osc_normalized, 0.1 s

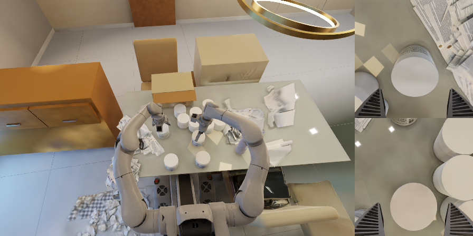R 590 -128 124, 7 14 -99, 91 -41 0, 119. L 686 147 129, 32 -1 -95, 2 100 0, 119. Camera -80 48 1338, 56 -2 -83, -7 -100 -2

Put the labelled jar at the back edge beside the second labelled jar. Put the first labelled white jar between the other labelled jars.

[0.000, 0.000, 0.000, 0.000, 0.000, 0.000, -1.00, 0.000, 0.003, 0.000, 0.000, 0.000, 0.000, -1.00]
